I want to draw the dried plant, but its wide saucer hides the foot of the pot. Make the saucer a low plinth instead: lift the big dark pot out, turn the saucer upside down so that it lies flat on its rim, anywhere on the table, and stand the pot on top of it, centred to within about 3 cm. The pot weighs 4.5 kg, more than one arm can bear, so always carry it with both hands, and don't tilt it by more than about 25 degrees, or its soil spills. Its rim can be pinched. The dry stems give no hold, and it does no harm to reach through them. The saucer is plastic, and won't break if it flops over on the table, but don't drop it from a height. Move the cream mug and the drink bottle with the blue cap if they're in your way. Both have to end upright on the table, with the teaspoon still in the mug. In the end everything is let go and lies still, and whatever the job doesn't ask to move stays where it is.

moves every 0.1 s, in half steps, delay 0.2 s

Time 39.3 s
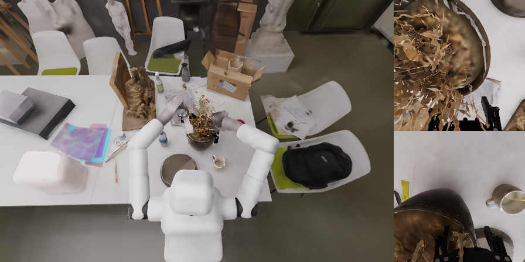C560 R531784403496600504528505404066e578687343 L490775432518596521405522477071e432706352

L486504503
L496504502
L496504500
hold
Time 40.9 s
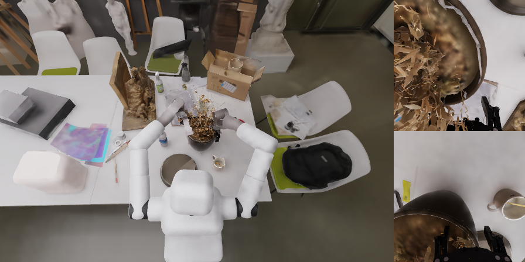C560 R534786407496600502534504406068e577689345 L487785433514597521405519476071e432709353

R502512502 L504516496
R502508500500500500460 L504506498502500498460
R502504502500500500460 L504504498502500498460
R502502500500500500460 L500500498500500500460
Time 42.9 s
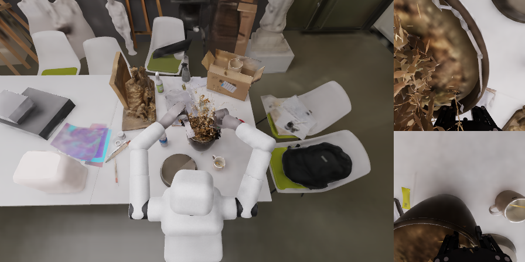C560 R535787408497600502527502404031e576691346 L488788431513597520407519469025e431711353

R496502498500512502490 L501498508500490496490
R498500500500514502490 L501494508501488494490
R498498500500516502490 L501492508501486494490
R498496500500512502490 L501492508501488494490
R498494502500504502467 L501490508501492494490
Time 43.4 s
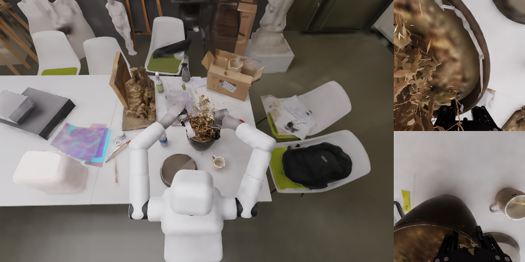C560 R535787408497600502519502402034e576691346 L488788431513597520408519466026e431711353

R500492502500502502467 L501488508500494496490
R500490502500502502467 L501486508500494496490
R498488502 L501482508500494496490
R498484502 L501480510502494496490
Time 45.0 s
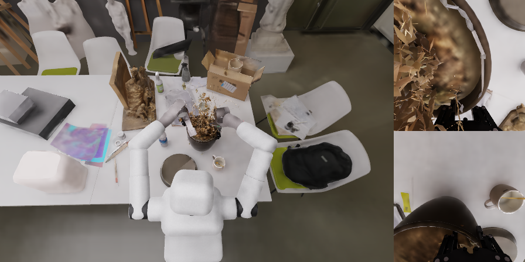C560 R536781406498600499517500401035e577688344 L488782429513598518408518464027e432706352

R493456513506504503490 L496452522507492495490
R492456515506504503490 L496452524507492495490
R493456513506504505490 L496452522505492494490
R493456513506502505490 L496452522505492494490e507474495
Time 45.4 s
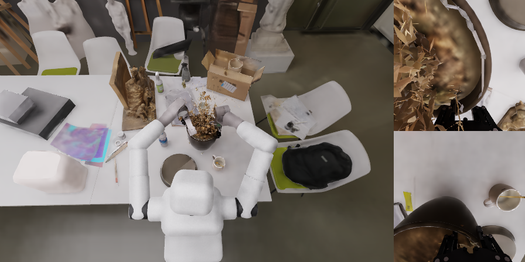C560 R535777406498600499516499401035e576686343 L488778429512598518409518464027e433704352

R494458518506502503490 L498454524507492495490e505474492
R494464518506504503490 L495460526509492495490
R492468515506504503490 L496466524507492495490
R495472514506502503490 L498470522507492495490
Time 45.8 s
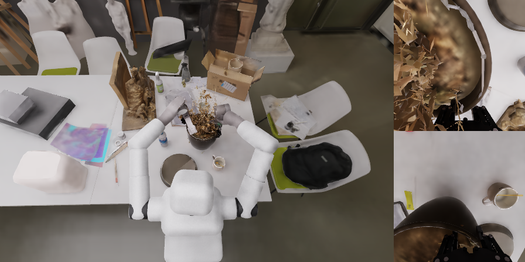C560 R535775406498600499516499401035e576685343 L488776429513598518409518464027e433702351

R495474514506502503490 L498470522507492495490
R495474514506502503490 L498470522507492495490
R495474514506502503490 L496472522507492495490
R495474514506502503490 L496472522507492495490
R495474514506502503490 L498472522507492495490
R495474514506502505490 L498472524507492495490
R495476514504502504490 L498476520505494494490
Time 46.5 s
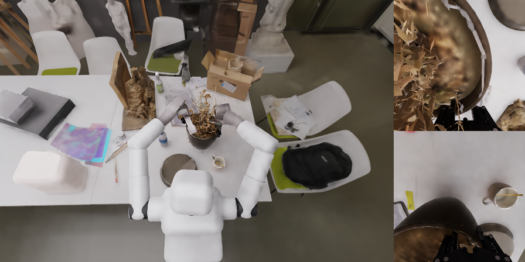C560 R535774406498600499516500401035e576685343 L488775430513597518409519463027e433702351

R493478511 L498476520505494494490
R493478509 L498478518504494496490
R495480508 L498478516504494496490
R495480508 L498480516505494494490
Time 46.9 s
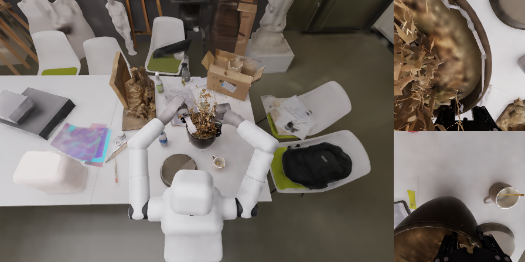C560 R535774407497600500516500401035e576685343 L488774430513597519409519463027e433702351

R493480507 L498480516505494494490
R493480505 L497478514504494496490
R489478505 L497476510504494496490
R486478501 L496476504504494496490
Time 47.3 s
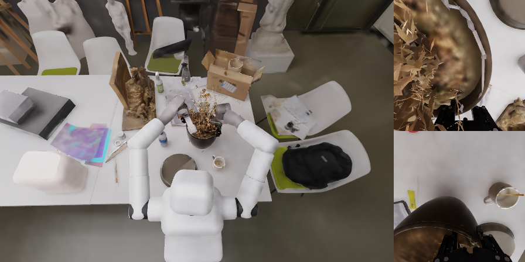C560 R535774407497600500516500401036e576685342 L488774430513597519409519463027e432701351

R482478496 L492478497505494494490
R477478490 L489478491505494494490
R473478485 L485476486502494496490e467466485
R472480481506500503490 L482478480502494496490e464462480
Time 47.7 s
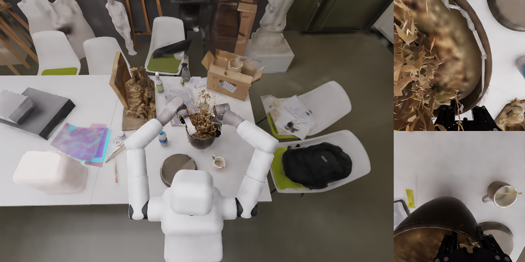C560 R533773404498600499516499401036e576683342 L486774426512597519409519462027e428698349

R472480481506498503490 L478478476505494494490
R470480481506498503490 L477480473505494494490
R470480479 L479480474504494496490
R472482479504500502490 L481480474504494496490
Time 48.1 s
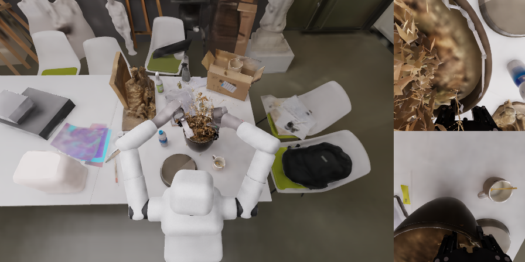C560 R529773398498600500517500402036e577682340 L481773420512597519410519460027e421694346

R472482479 L481482474502494496490
R472482481504500504490 L479482474503496494490
R474482481506500505490 L479482472505496494490
R474482483506500503490 L479482472504496496490e465476470
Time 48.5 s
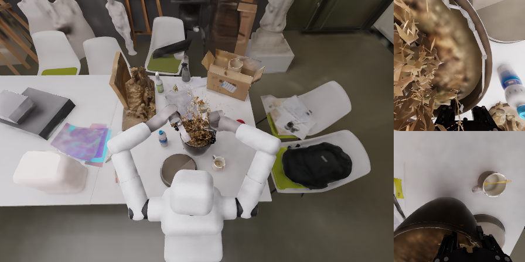C560 R524773391498600499519499402036e577680339 L476773412512597519411519458028e412690341

R472482483 L481482472504496496490e469476471
R472484483 L481484472504496496490
R473484485506500503490 L481484470502496496490
R475484485506500503490 L483484468502496496490
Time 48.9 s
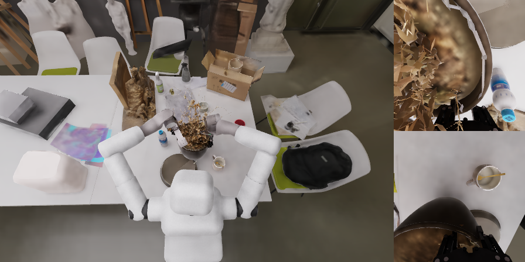C560 R519773385498600499520499402036e577678338 L471773405511597520412519457028e406687337

R475484485506500503490 L481484468502496496490
R475484485506500503490 L481486468
R475484487506500503490 L481486468
R475484487506500503490 L481486468504496496490
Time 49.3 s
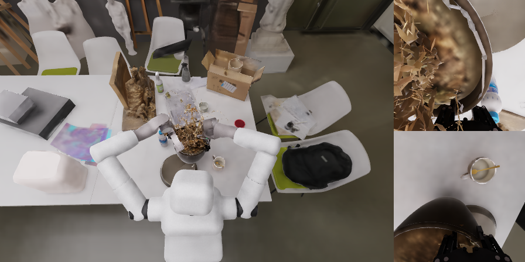C560 R514772377497600498522499402036e576677337 L466772397512597520413520455028e398686331

R475486487508500503490 L479488468
R475486487508502503490 L481490466
R475486489506502501490 L481490466
R475486491506500501490 L479490466500496498490
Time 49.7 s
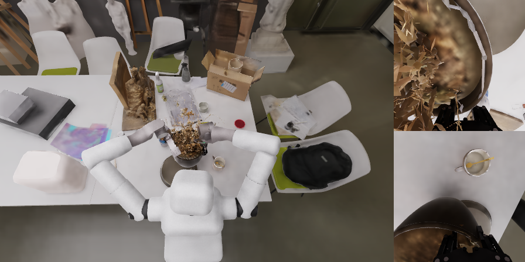C560 R510772371497600498523499403036e575677337 L461772390512597521413520454028e392686325

R475486491508500503490 L480490464
R477488492508502503490 L480490464
R477488494508500501490 L480492464
R476488496508500501490 L482492462502498498490
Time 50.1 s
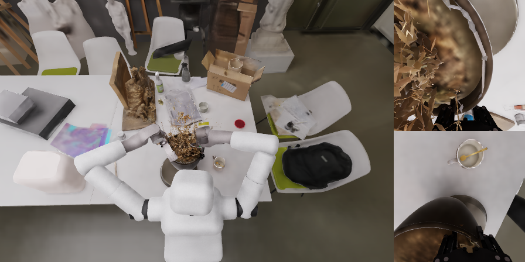C560 R505772364497600497524498403036e573676337 L456772382511597521414520453028e386687318

R477488494508502501490 L486492460
R475490491508502503490 L486494458500498498490e467524465
R476490496508502503490e483482490 L482494458e466530462
R476490498510502503490e479476486 L482494460
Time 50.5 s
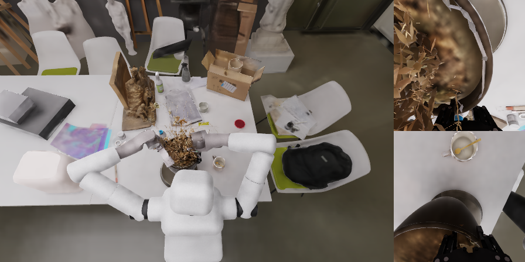C560 R501772357497600496526497403036e571675337 L451772374511597522415520451029e379690311

R480488502510502501490 L484494462502498498490
R481492508510502501490 L485498468
R483496508510502501490 L489502471
R488504515510502501490e485488492 L492508475
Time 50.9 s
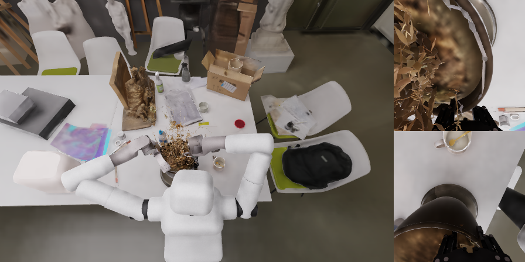C560 R497772351497600497527498404036e567672336 L447772368511597523416521450029e374695304

R490506517508502503490e483484490 L494512479
R495500526510504501490 L499506488
R499500530510504501490 L503508494
R499504532510504501490 L503510494
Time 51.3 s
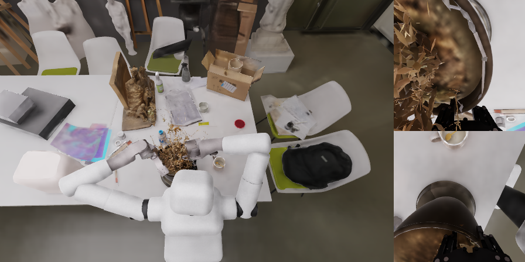C560 R495774348497600496527497404036e565672336 L445774365511597523416521450029e372698301

R499506530510502501490 L503512492e494518501
R499504528508504501490e491490493 L505512490e496518502
R495504532508504501490e487488491 L507510493
R497502534510504501490 L507508493
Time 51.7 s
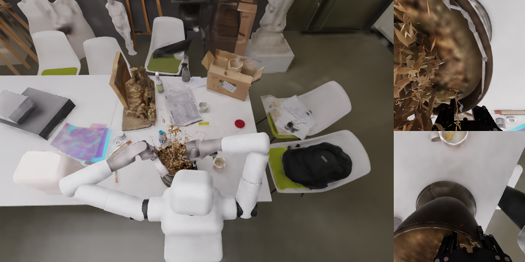C560 R495776348497600497527498404037e564672336 L445776365511597523416521450029e372699301

R499504532510502503490 L507510493
R503506530510502503490 L505512492
R505506529508502503490 L503512490
R503508530508502501490 L501512488
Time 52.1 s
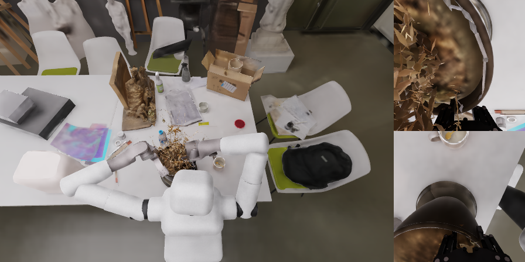C560 R495777349497600498527499404037e563671336 L445776366510596524416522450029e372700302

R501506528508502501490 L501510490
R503506528508502501490 L501510490
R505506529508502501490 L501510488
R507506527508502501490 L499510490
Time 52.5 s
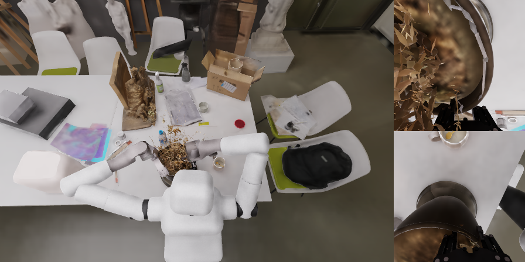C560 R495777349497600498527499404037e563671336 L445776366511596524416522450029e371700302

R507506527508502501490 L499510490
R507506527506502501490e496498498 L499508490
R507506527506502501490e494498497 L499508490
R507506527506504499490 L499508490
R507506527506504499490 L501508490
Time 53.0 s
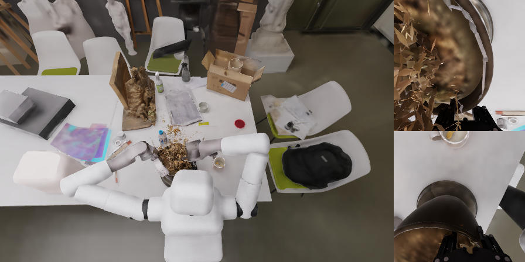C560 R495777349496600498527499404037e563670335 L445777366511596524416523450029e371701301

R507506527508502499490 L501508490
R507506527508502499490 L499508490
R507506527506502499490 L499508490
R507506527508492499530 L501508490496506502538
R507506527508482501531 L501508490498510502538
R506504521506476501526 L499506494500514504532
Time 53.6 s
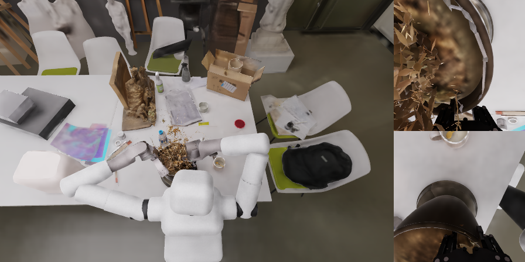C560 R495777350496600498529500404040e563670335 L445777365512597523416522450034e371701301

R504504502502472500507 L498502498502516504513
R504504502504472498500 L498500500501516506500
R504506500502472498500 L498500500501514506500
R504498500502484498500e508504503 L496494500502508504500
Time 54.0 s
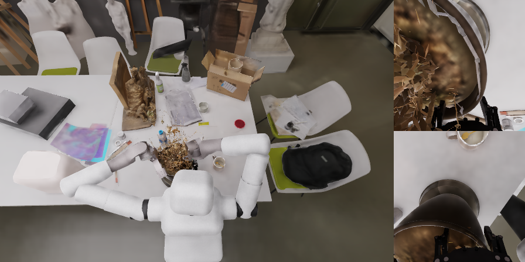C560 R495777353495600501545503411066e563669334 L446778364512597522411521459066e371701301

R504490502e512504501 L498486500e498504498
R504474500504500500500 L496468504
R508460503506502499500 L493456505498500502500
R530458503 L474458519
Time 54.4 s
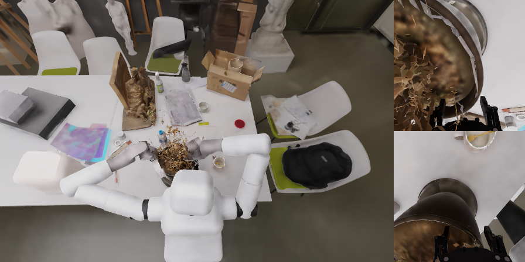C560 R496772352496600502550504413066e566668332 L445774364512597521410519461066e371701301

R550462507504500500500 L457464532
R575472510 L435478544
R592478507 L422486552
R600482506 L416494554
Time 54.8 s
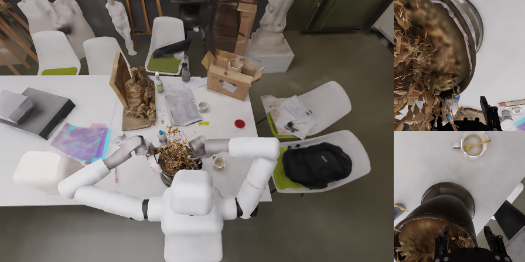C560 R505765353496600503549505413066e574666326 L438768369512597521410519461066e371701299

R600482508e597526458 L414496554
R592484507e592536463 L419498548
R582486502 L425498545
R558492502 L448498533
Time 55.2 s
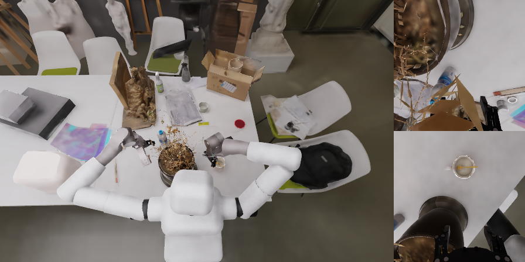C560 R527761354496600504549505413066e592668316 L420766381512597522410519461066e370704298

R538496504 L466500521
R520500502e519514496 L483502508
R508502501e510512503 L492502501
R502506500 L496502500
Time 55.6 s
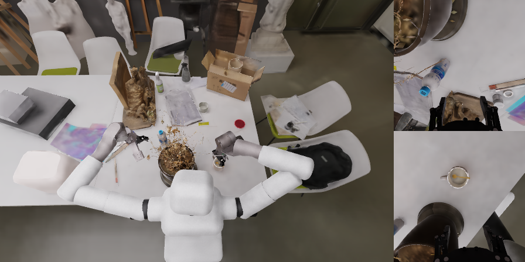C560 R533759354495600504548506413066e600671312 L415766385512597522411520460066e370704298

R504506500 L496502500
R504506500 L496502500
R504506502 L496500500
R502504500
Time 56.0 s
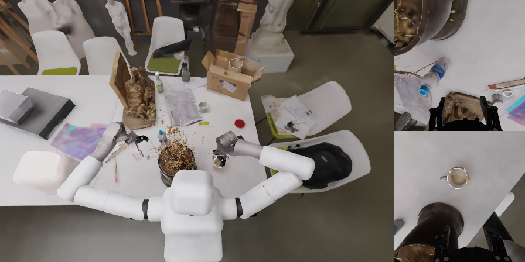C560 R533759354495600504549506413066e601672312 L415766385511597522410519460066e370704298

hold
hold
hold
hold
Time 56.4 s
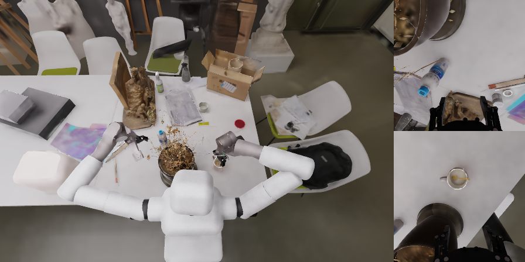C560 R533760354496600504549506413066e601672312 L414766385511597521410519461066e370704298

hold
hold
hold
hold
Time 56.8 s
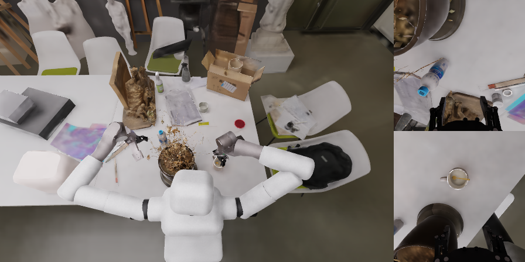C560 R533760354496600504549506413066e601672312 L414766385511597521410519461066e370704298

hold
hold
hold
hold
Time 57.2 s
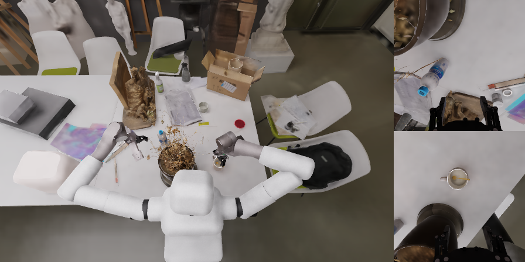C560 R533760354496600504549506413066e601672312 L414766385511597521410519461066e370704298

hold
hold
hold
hold
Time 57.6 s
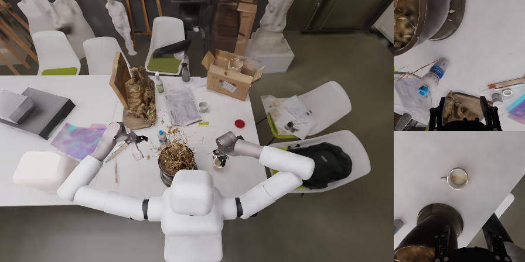C560 R533760354496600504549506413066e601672312 L414766385511597521410519461066e370704298

done
